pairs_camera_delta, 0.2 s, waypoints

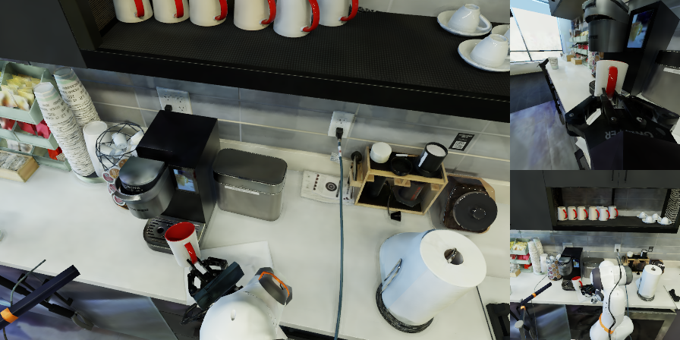R -180 266 953, -68 -44 58, 72 -53 44, 18. Camera 1029, 1 -65 -76

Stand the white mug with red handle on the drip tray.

position x=-1 y=-11 z=+1 rotation rx=+0.3 ry=-1.1 rz=+0.9 grip=-18
